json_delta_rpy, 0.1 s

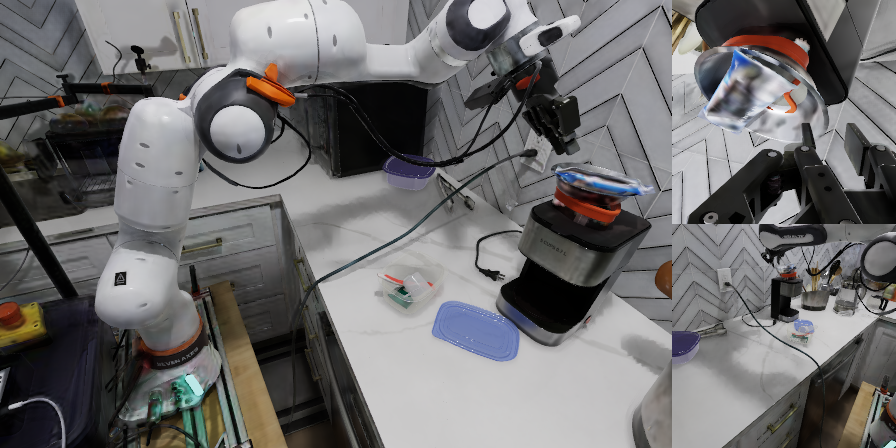R 745 -234 342, 29 -56 -77, 49 78 -39, 30. Camera 116 -560 583, 36 74 -58, 89 -45 -2

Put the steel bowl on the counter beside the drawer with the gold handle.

{"arm": {"position": {"x": 2.5, "y": -3.5, "z": -4.3}}}
